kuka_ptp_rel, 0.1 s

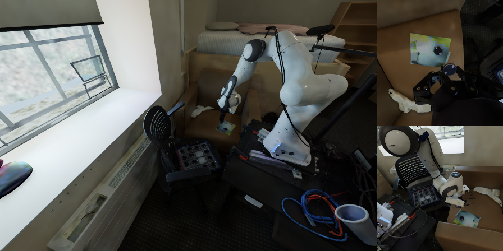R joints -38 61 1 -111 -11 171 -34, 433 -317 -172, -2 -1 -100, -11 99 -1, 45. Camera 117 684 618, 44 -63 -65, -82 -57 0

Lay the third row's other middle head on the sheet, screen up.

PTP_REL {A1 -1.26, A2 3.21, A3 0.25, A4 4.46, A5 0.00, A6 -1.05, A7 -1.48}
GRIP(26.6)
